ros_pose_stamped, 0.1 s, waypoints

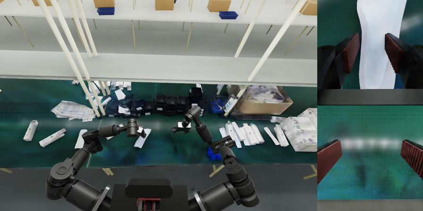R 488 -217 124, 23 0 -97, 0 -100 0, 83. L 466 109 89, 21 -8 -97, -36 -93 0, 38. Camera -118 -16 1248, 62 -1 -78, 1 -100 3
right_pose: {position: {x: 0.4882, y: -0.2172, z: 0.1245}, orientation: {x: -0.993, y: -0.001, z: -0.114, w: 0.001}}
right_gripper: {position: 0.0830}
left_pose: {position: {x: 0.4662, y: 0.1088, z: 0.0894}, orientation: {x: 0.977, y: -0.179, z: 0.112, w: 0.021}}
left_gripper: {position: 0.0377}

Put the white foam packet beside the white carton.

right_pose: {position: {x: 0.4875, y: -0.2151, z: 0.1245}, orientation: {x: -0.994, y: -0.003, z: -0.112, w: 0.003}}
right_gripper: {position: 0.0845}
left_pose: {position: {x: 0.4677, y: 0.2042, z: 0.0886}, orientation: {x: 0.950, y: -0.290, z: 0.109, w: 0.033}}
left_gripper: {position: 0.0274}
